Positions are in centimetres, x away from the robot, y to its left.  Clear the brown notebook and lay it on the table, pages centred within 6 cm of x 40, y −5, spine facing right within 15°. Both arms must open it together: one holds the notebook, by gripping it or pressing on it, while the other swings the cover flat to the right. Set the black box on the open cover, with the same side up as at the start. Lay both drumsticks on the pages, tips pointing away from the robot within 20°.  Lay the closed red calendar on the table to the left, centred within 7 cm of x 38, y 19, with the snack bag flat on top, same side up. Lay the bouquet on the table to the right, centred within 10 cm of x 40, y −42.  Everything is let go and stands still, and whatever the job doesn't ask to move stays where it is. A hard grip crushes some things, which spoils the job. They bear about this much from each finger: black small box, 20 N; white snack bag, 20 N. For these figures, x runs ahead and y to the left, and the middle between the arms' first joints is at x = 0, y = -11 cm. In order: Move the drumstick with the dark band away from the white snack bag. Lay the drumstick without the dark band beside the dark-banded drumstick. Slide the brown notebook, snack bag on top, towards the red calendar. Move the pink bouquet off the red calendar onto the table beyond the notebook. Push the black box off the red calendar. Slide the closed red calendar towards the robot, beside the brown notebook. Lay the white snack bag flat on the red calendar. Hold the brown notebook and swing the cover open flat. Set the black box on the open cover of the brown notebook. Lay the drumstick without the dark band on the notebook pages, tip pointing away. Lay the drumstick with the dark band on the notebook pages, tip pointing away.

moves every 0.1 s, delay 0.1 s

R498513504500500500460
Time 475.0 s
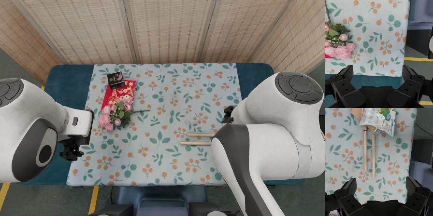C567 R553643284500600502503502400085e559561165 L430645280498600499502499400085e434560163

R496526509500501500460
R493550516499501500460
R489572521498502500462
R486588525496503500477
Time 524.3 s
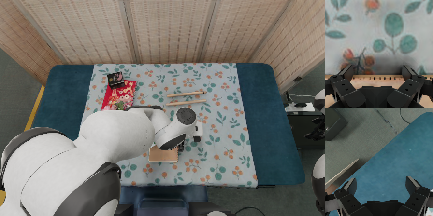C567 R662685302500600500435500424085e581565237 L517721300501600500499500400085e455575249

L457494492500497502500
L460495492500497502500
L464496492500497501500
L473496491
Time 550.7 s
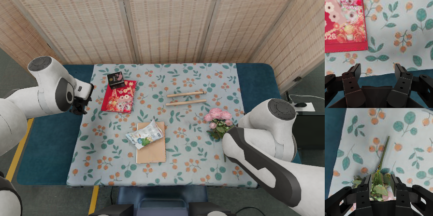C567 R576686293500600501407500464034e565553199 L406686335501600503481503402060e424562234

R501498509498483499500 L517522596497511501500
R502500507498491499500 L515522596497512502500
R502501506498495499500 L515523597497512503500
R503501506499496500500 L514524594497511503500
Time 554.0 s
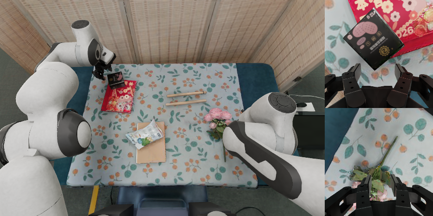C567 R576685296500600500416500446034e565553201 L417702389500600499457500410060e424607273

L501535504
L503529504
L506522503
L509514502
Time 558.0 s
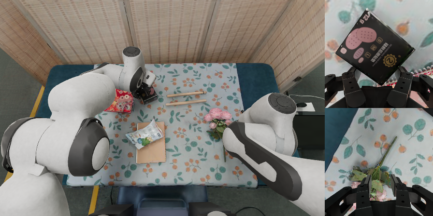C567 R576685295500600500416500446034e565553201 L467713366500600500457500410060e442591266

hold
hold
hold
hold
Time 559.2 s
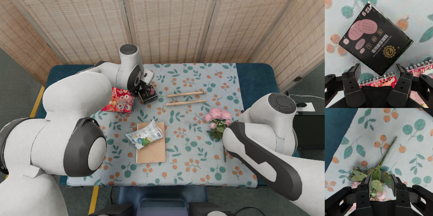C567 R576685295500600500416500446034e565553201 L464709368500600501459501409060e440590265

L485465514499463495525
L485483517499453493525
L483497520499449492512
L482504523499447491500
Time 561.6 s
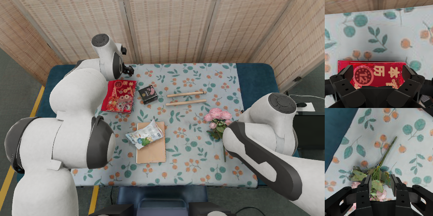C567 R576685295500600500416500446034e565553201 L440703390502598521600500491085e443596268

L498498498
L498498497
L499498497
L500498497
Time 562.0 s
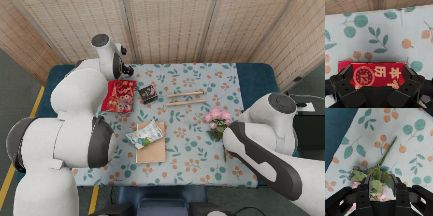C567 R576685295500600500416500446034e565553201 L439703390502598521600500490085e443596269

L500498498
L500498498
L500498498
L500498498
L501498498
L501498498
L502499498
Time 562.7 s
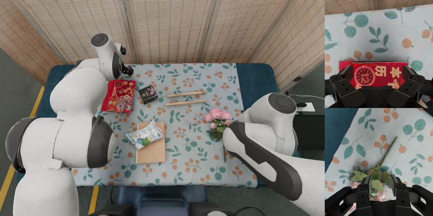C567 R576685295500600500416500446034e565553201 L439703390502598520599500490085e443596268

L502500498
L501501498
L501501498
L500501498
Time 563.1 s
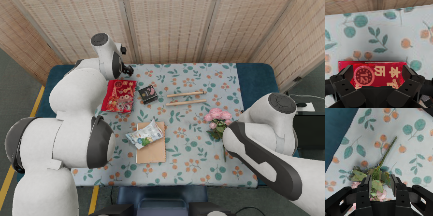C567 R576685295500600500416500446034e565553201 L439702390502598520599500490085e443596268

hold
hold
hold
hold
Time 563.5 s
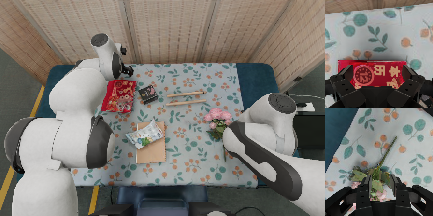C567 R576685295500600500416500446034e565553201 L439702389502598520599500490085e443596268

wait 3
L500509509502500501500
L501518516504500500500
L501526521505500500500
L500532523504500500500
L500532523504500500500
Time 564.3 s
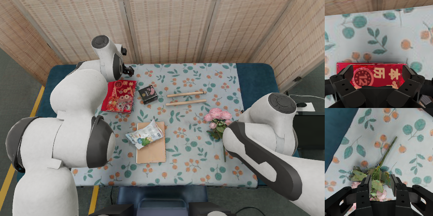C567 R576685295500600500416500446034e565553201 L440706391503597523599500490085e443598269

L500527523504500500500
L501522520503500500500
L501518516
L502516514
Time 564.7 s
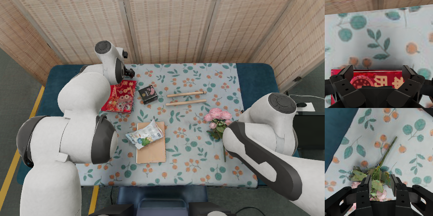C567 R576685295500600500416500446034e565553201 L439712393502597524599500490085e442602272

L502515513
L502513512
L501514512
L501515512
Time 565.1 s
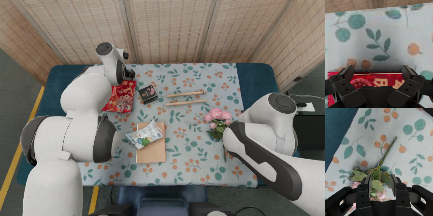C567 R576685295500600500416500446034e565553201 L439714394502597524599500490085e442604272

L501513512
L501511512
L501508511
L502507511
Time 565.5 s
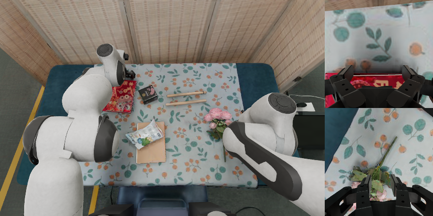C567 R576685295500600500416500446034e565553201 L439717394502597524599500490085e442606273

L501505510
L501503509
L501500506
L500498504
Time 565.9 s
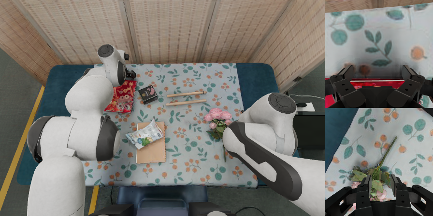C567 R576685295500600500416500446034e565553201 L440719396502597525599500490085e442609274

L500497501
L500497499
L499498497
L499499497
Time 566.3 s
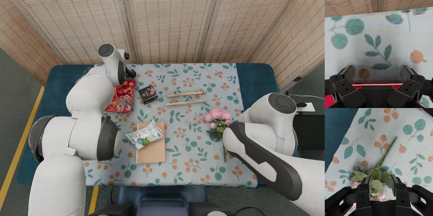C567 R576685295500600500416500446034e565553201 L440718397503596526599500490085e442610274

L499499497
L499499497
L500499497
L500499497
L500499497
L499499493
L499498489498500500500
L499498485497501500500
L499497482496501500500
L500497477495503501500
L501496474494504501500
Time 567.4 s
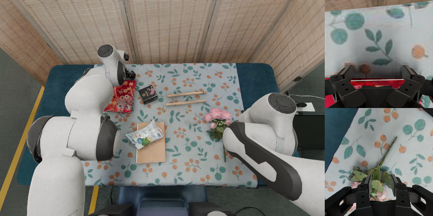C567 R576685295500600500416500446034e565553201 L439719394503597523599500489085e442608274

L502497469493505501500
L502498466493506501500
L502499463492506502500
L502499461492507502500
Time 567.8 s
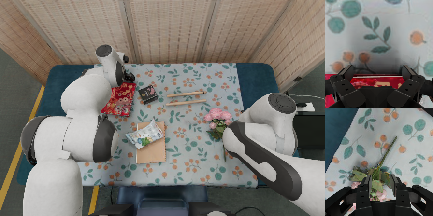C567 R576685295500600500416500446034e565553201 L439718389503598518599499485085e442604272

L502499460492507503500
L501499461492507503500
L499499461492507503500
L497499461492507504500
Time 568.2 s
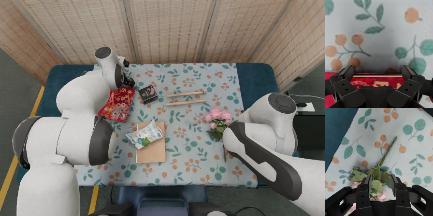C567 R576685295500600500416500446034e565553201 L440719380504599511598498479085e442599270

L495499462492507505500
L494498462492507505500
L493498462493506505500
L492498462494506505500
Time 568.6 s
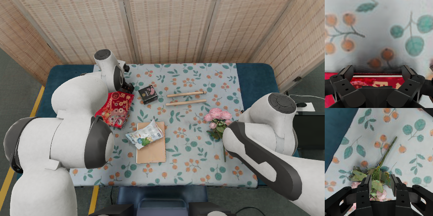C567 R576685295500600500416500446034e565553201 L439719371504600504596497474085e442595268

L491498462496505505500
L490498462497505504500
L489498463499504504500
L488498463500504504500
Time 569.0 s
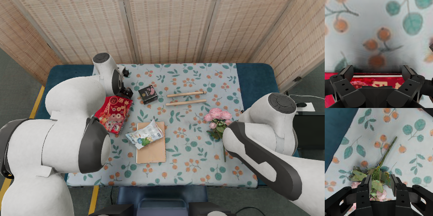C567 R576685295500600500416500446034e565553201 L438719362503600500595497470085e442589265

L487498464500504504500
L487498463500503504500
L487498464500503504500
L486498465500503504500
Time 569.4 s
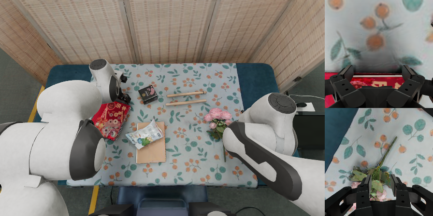C567 R576685295500600500416500446034e565553201 L436719354503600500595497468085e441585262

L486498465500503504500
L486498465500503503500
L485498466501502503500
L485498466501502503500
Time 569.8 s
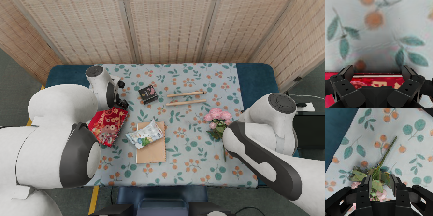C567 R576685295500600500416500446034e565553201 L433719346502600499594498467085e441580258

L485498466501501503500
L485498466
L485498466
L485498466
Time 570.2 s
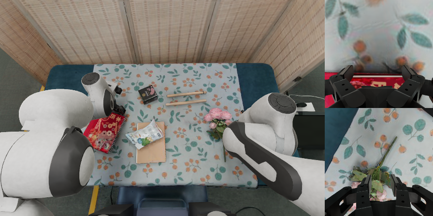C567 R576685295500600500416500446034e565553201 L430719338501600500595499467085e440577255

L485498467
L485498467500500502500
L485498467
L486498468500499501500
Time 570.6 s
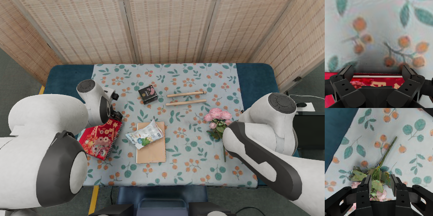C567 R576685295500600500416500446034e565553201 L427719329501600500595499468085e438573251

L487499471
L488500474
L492500482
L495500488
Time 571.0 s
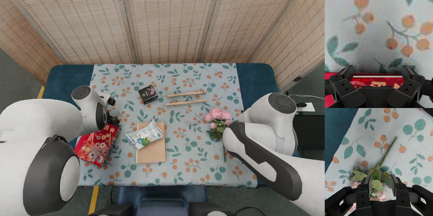C567 R576685295500600500416500446034e565553201 L423720322501600499595499469085e437571249

L497500493
L498500496
L498500496
L499500497
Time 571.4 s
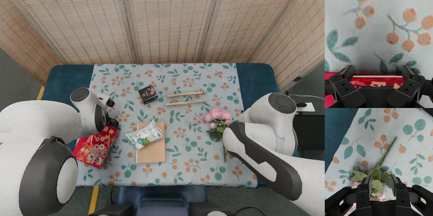C567 R576685295500600500416500446034e565553201 L423720321501600500595499469085e436570248

L499500497
L499500498
hold
hold
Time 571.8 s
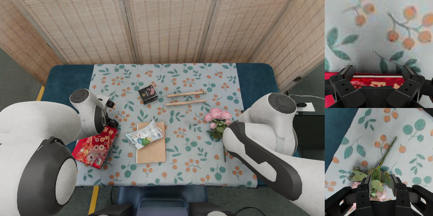C567 R576685295500600500416500446034e565553201 L422720320501600500595499469085e436570247

hold
hold
hold
hold
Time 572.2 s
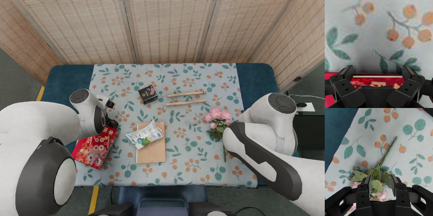C567 R576685295500600500416500446034e565553201 L422720320500600500595500468085e436570247

R488501504500492500466 L502489505
R475502508501484501466 L503478509
R452504515501470502467 L506455505501501500500
R432505522502460503481 L509435501501501500500
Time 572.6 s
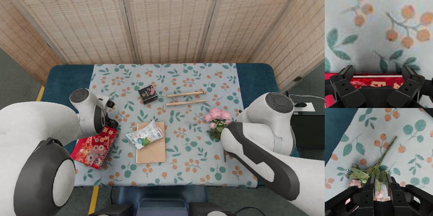C567 R573685296500600500420500440011e564553202 L423718320500600500594500466085e436568245

R418507527502453505500 L525438481503512499460
R412508529502449506500 L541450460505522497460
R412509530502449506500 L556471440506529496460
R414510531502450505500 L563488429506533495460
